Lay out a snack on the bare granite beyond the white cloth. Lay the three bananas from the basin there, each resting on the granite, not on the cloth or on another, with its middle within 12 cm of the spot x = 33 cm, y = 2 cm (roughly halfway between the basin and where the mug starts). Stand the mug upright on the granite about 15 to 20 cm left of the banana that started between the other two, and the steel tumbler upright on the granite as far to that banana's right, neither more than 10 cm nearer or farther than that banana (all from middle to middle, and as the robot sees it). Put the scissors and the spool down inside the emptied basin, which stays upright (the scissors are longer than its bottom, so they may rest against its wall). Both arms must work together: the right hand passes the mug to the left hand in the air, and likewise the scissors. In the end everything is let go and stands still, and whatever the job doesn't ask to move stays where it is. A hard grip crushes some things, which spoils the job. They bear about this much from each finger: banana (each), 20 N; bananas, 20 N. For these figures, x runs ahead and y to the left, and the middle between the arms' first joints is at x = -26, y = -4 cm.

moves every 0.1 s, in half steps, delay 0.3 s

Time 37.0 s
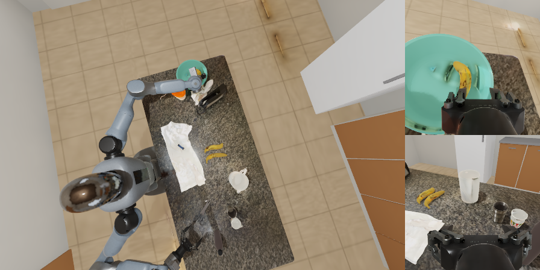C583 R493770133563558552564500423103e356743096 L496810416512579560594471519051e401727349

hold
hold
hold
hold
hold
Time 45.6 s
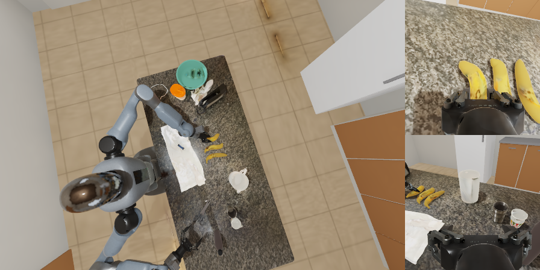C583 R493770133563558552564500423103e356743096 L519825284560578485512472405034e410725346

L501502502
hold
hold
hold
L500490500
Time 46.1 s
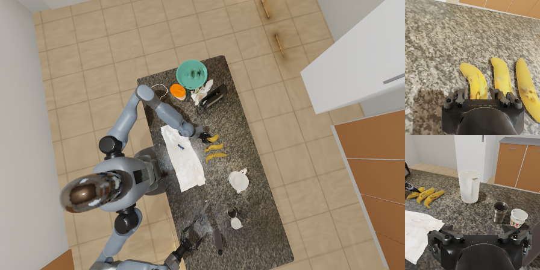C583 R493770133563558552564500423103e356743096 L519826284560579485512472405051e411724345

L501478498
L501470498
L499468498
L498468499
L501468498
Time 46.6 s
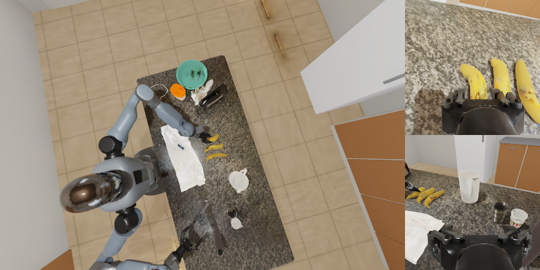C583 R493770133563558552564500423103e356743096 L519823285560579485512472405051e410723346

L501468498
L501468498
L498480499
L498492499
hold
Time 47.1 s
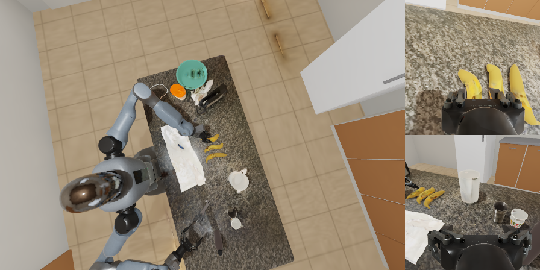C583 R493770133563558552564500423103e356743096 L519816285560579485512472405051e409720346

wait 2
L492500493502504501500e498496499
L471498479508516500500e498480501
L441498461516530501500e494460500
L407500449520544504500e489442501
L378506447523552507500e484430499
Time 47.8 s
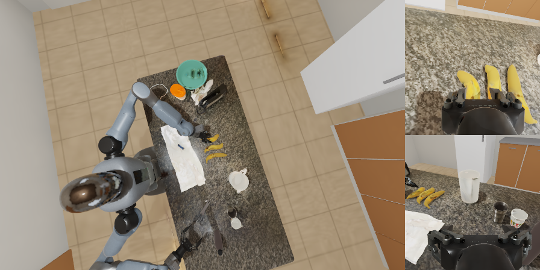C583 R493770133563558552564500423103e356743096 L517814283559579484508475404051e408716347

L354510457526554510500e478424498
L336514463525554516500e472424496
L328512476522550517500e466426494
L335508486518542516500e462434493
L353506489514534515500e464446494
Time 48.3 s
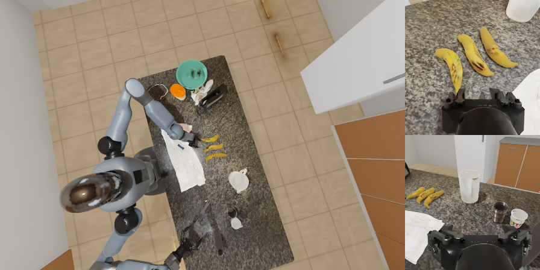C583 R493770133563558552564500423103e356743096 L486817273544587479465495406051e404702346

L385502495511526514500e470460495
L428500495506516508500e480476496
L471498498501506502500e490490499
L492498498
hold
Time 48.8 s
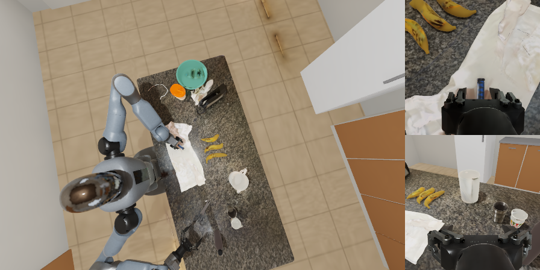C583 R493770133563558552564500423103e356743096 L455818272528594480441500419051e397689345

hold
hold
L503510497500500500491
L507522496500502500491
L509530497500502500493
L512528495e547496481
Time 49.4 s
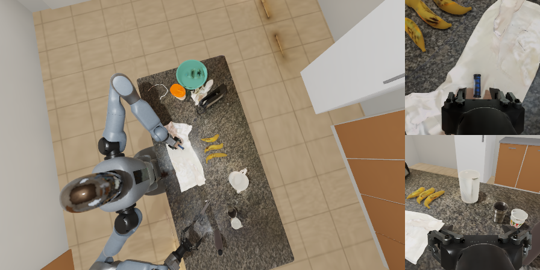C583 R493770133563558552564500423103e356743096 L454818271528594479441500419049e398688344

L510526495e548494479
L508528500
L506524502
L506518500
L507508498500502500460
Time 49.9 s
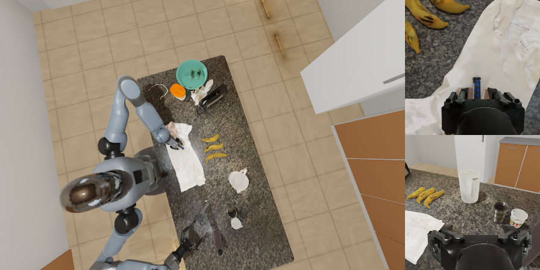C583 R493770133563558552564500423103e356743096 L456825269528594479440499420042e405689342

L504504499500502500460
L504502501501500498469
L502502501501500498482
L500502500500500500482
L498502499499500502482
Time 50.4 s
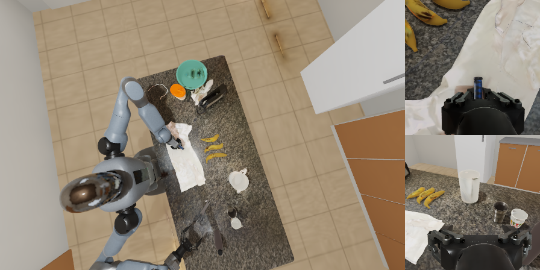C583 R493770133563558552564500423103e356743096 L457827269528594479440500420019e408691341

L498490499
L502478501
L502470499
L502470499
L501482498
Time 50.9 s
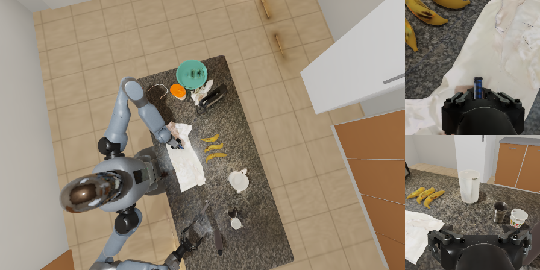C583 R493770133563558552564500423103e356743096 L457825270527594479440499420019e408690341

L501492498e502488494
Le506490493
hold
hold
hold
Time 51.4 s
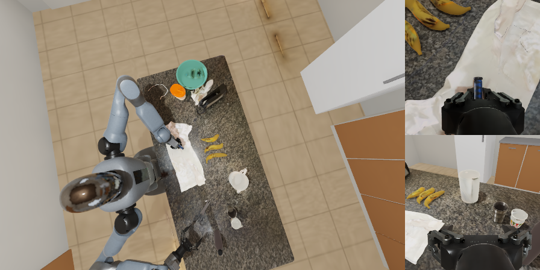C583 R493770133563558552564500423103e356743096 L457822269528594479440500420019e405687341

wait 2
L527494521504492495490e493502504
L595476581506470485490e470510518
L672442666512440474490e436522533
L709404757514416467490e410534542
L630430672507446477490e440522526
L602414712504436480490e432530526
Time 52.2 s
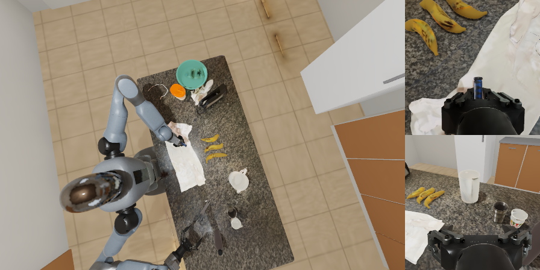C583 R493770133563558552564500423103e356743096 L473817285538592490459507409019e399689343

L574384789498410479490e405548530
L559404728500434479490e429534521
L507418709494440486490e435536514
L464420731485428487490e423548513
L450416750486426483490e422550510
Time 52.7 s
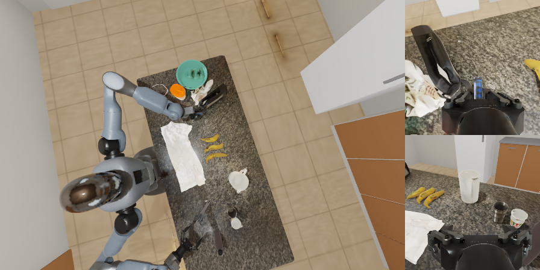C583 R493770133563558552564500423103e356743096 L498793343552583522522512403019e379698351

L455454645488456490490e455530503
L480482561495482496490e483512501
L498494514
hold
L499502504
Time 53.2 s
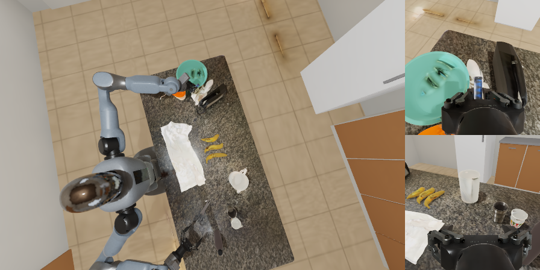C583 R493770133563558552564500423103e356743096 L489781382545582534561499421019e366705353

L499500504
L499500504
hold
hold
hold
hold
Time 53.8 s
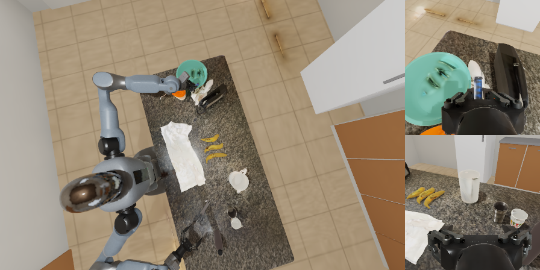C583 R493770133563558552564500423103e356743096 L489780383545582535562499421019e367706353

L497510511498496499490e502502501
L486538540491484502490e510508503
L471576577484470504490e520516504
L452606611482458505490e528526504
L434620631484450504490e530532505
L418620634486448504490e528536504
L411610624490452505490e524536503
L419584603495462503490e516532503
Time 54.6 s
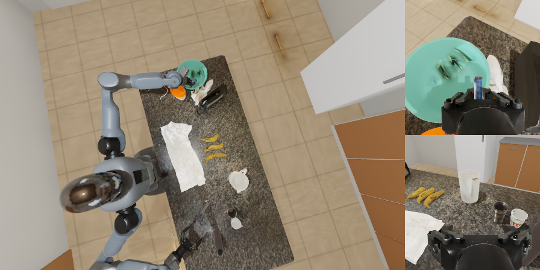C583 R493770133563558552564500423103e356743096 L481800401534587535581492442019e371710354

L445552567498476501490e508520500
L476520530500490500490e504508501
L500502508
L504498499
hold
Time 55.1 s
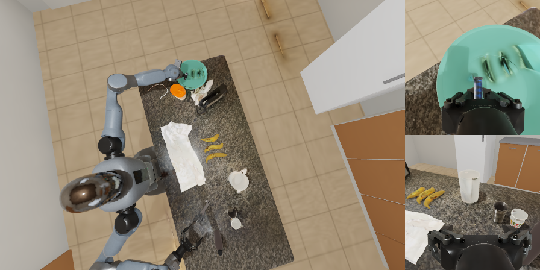C583 R493770133563558552564500423103e356743096 L465818422521590537594492466019e375716354

hold
L501512498
L501522496
L499532496
L499532498
L498526499
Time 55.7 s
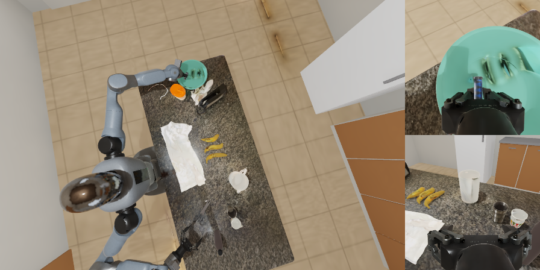C583 R493770133563558552564500423103e356743096 L466820421523590538594491466019e375717354

L496522501
L498518501
L496518499
L498510499500498500527
L498504499500500500527
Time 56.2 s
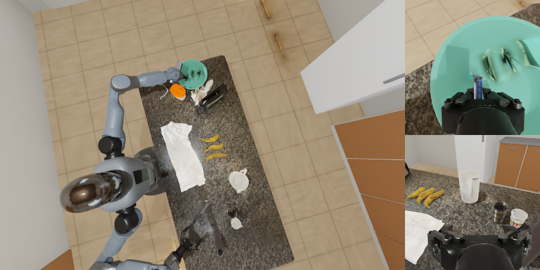C583 R493770133563558552564500423103e356743096 L466826421522590538594491466019e378718354

L498502501499500502523
L498502501499500502507
hold
L496502501
hold
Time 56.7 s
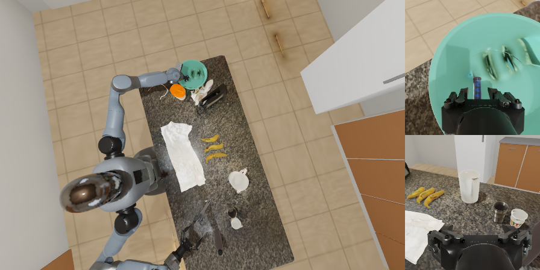C583 R493770133563558552564500423103e356743096 L466827421522590538594491466044e378718354

hold
L498490499
L500478500
L504468499
L507466498e481504501
L507478498e485506500
L505494497
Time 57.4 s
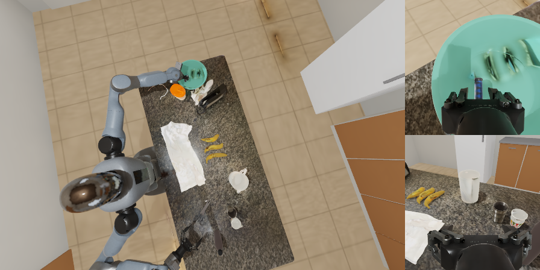C583 R493770133563558552564500423103e356743096 L465824421521590538594492467044e377718354

L501502496
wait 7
L510480495503502497500e492494500
L529434481511504493500e475482501
L551380461520508487500e456472499
L566350438524510482500e447472497
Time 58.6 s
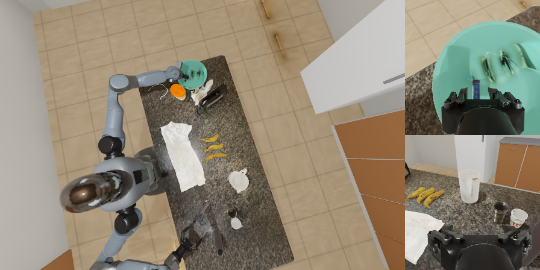C583 R493770133563558552564500423103e356743096 L466820421522590538594491466044e374717354

L559360430520510481500e449482495
L537402444513508485500e463490497
L515460471504504493500e482496499
L502492492
hold
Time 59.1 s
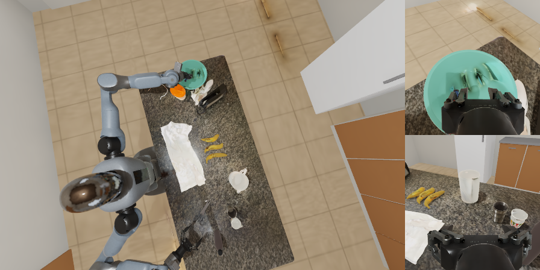C583 R493770133563558552564500423103e356743096 L477790410535578551590486459044e365713354

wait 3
R504498501e502500499
R513494504501500496500e508498494
R527486508502500494500e516494488
R540480512504500493500e527490481
R554474516507502490500e537486475
R566472518508502488500e543484473
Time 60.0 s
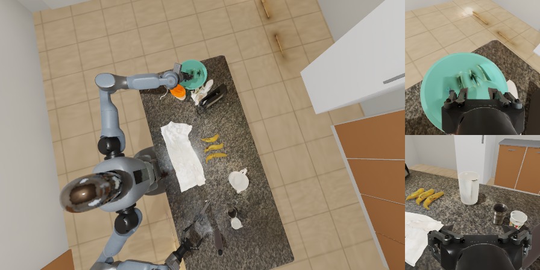C583 R495768134564556552563499423103e359742094 L478789409536578551590486459044e364713354

R573468522508504488500e553482470
R582462525510506488500e560478468
R588460528514508488500e569474466
R594462526516510488500e576472468
R599468525517514493500e584470471
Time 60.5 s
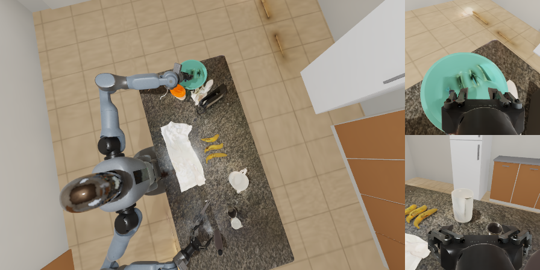C583 R513759139572544554561498420103e370738088 L477789409536578551590486459044e364713354

R601470524518516495500e591468475
R603478525517518499500e594466478
R603492520518522503500e598466485
R601504520519526506500e601464490
R594520513517528511500e603464497
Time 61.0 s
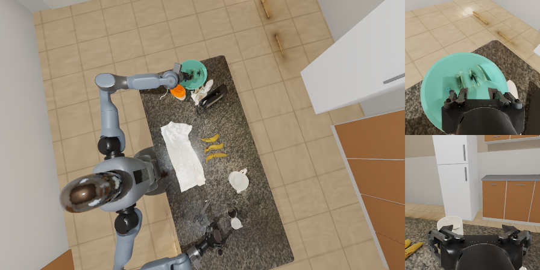C583 R539749146582529549549508413103e392731081 L477789409536578551590486459044e364713354

R586536511514530517500e603464506
R579550507513534519500e605466513
R567566507510534524500e603466520
R551582505507534527500e599468525
R537586501504534528500e597470533
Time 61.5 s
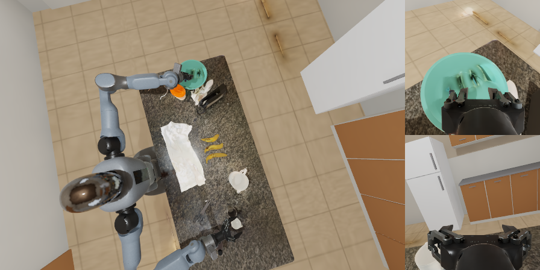C583 R563753150590532530522526406103e417722081 L477789409536578551590486459044e364713354

R517594499499534531500e591468538
R506586495495534530500e585470542
R490586499495534532500e581474545
R475586494492532533500e574478547
R462580493491528531500e565480547
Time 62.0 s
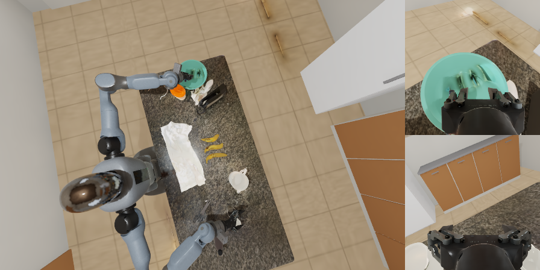C583 R570776150584555503484529406103e441714089 L477789409536578551590486459044e364713354

R457570491490526528500e558482544
R452558492488524526500e551484545
R455544497489522524500e546488541
R456540495489518522500e537490536
R464528495491514516500e529492529
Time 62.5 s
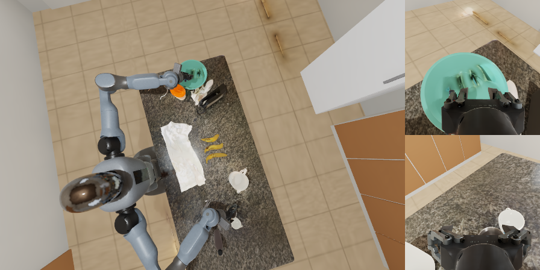C583 R560795148563574478454513412103e457709100 L477789409536578551590486459044e364713354

R473520494493510510500e519494520
R484510497496506505500e511498512
R494506498e505500506
R499504498
hold
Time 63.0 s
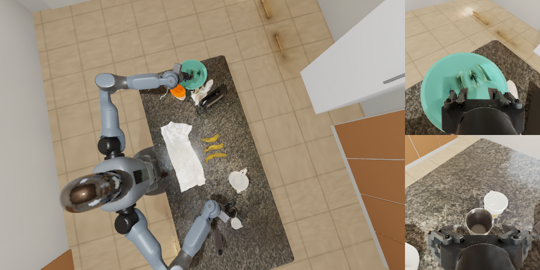C583 R552801148550580466443501418103e464707106 L477789409536578551590486459044e364713354

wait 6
R502508492
R506516485
R510520482499502502487
R512518487499500502487
R513518491500500500490
R511518491
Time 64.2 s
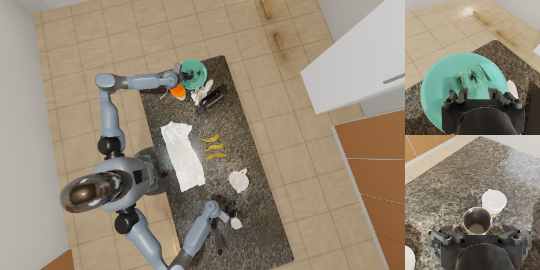C583 R552804145549580466442500418101e465707107 L477789409536578551590486459044e364713354

R513518491
R513518491
R513518491
R513518491
R513518491
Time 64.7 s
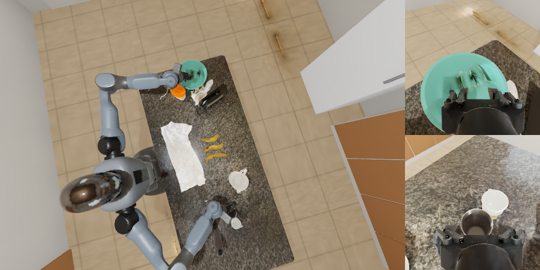C583 R555809143549580466442501419091e466709108 L477789409536578551590486459044e364713354

R511520491e504520501
R507512496498498501460e501518498
R502502499500500500460
R504496501500500500460
R502496501500500500460
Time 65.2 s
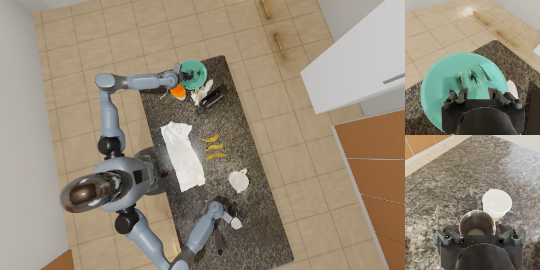C583 R558814141548580465442500418081e467711109 L477789409536578551590486459044e364713354

R501496502500500500460
R501496502501500498460
R501486502
R501476502
R503468503
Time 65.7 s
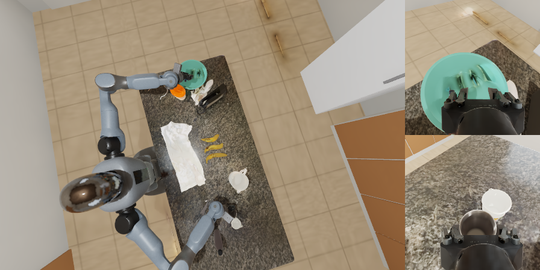C583 R558813141548580465442500419069e467712108 L477789409536578551590486459044e364713354

R503466505
R501480502
R501490502
hold
hold
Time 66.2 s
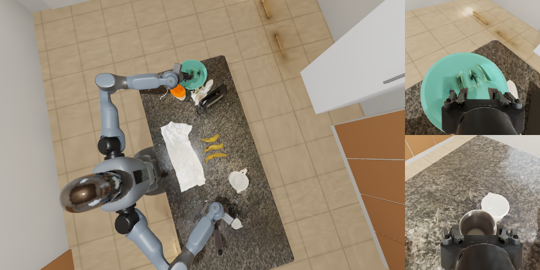C583 R558808141549580465442500419069e466711107 L477789409536578551590486459044e364713354

hold
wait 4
R488494561499482504490e509496511
R452476688493444508490e531490536
R411456782491414510490e547484560
R433470691496442505490e530488540
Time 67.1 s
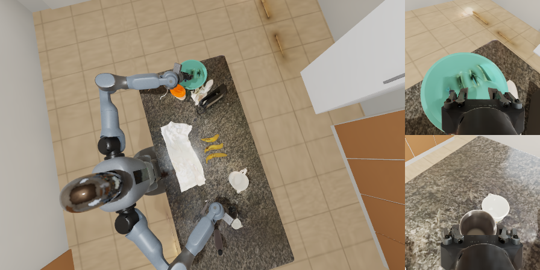C583 R557808144549581466445499417069e467710109 L477789409536578551590486459044e364713354

R448482605495464503490e518494524
R475494543496484501490e509498513
R486496531500490500490
hold
hold
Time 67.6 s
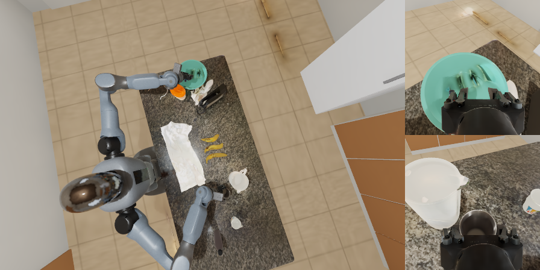C583 R543801186556582486488492401069e473708117 L477789409536578551590486459044e364713354

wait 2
R489510580503478497490e520510525
R444530730514434494490e548534571
R440530693513446500490e539530558
R426526643510460503490e528528546
R468510574504480499490e514516523
R473508540501488502490
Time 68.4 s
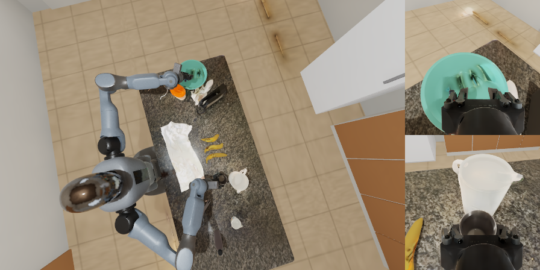C583 R536805215559581509517498401069e478711124 L477789409536578551590486459044e364713354

hold
hold
hold
hold
hold
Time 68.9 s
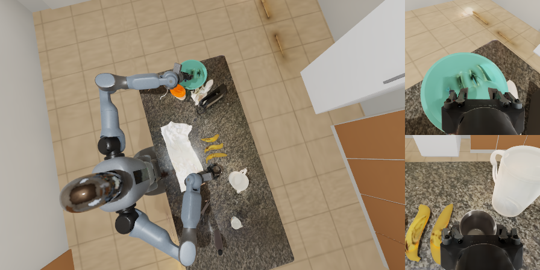C583 R532806224558580515526499403069e481714129 L477789409536578551590486459044e364713354

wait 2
R500512500
R499522502
R500526500
R500526500
R500522500
R500518500
R500516500
